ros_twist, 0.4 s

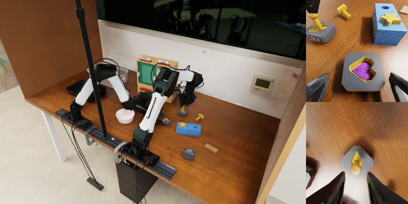R 456 -260 79, 11 22 -97, 84 -54 -3, 36. L 310 -186 30, 43 -76 -49, -87 -49 -1, 92. Camera -598 -742 901, 67 47 -57, 57 -82 -1

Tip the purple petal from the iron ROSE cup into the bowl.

right_twist: {linear: {x: 0.000, y: 0.000, z: 0.000}, angular: {x: 0.00, y: 0.00, z: 0.00}}
right_gripper: {position: 0.036}
left_twist: {linear: {x: 0.011, y: -0.020, z: -0.014}, angular: {x: 0.00, y: 0.00, z: 0.00}}
left_gripper: {position: 0.092}
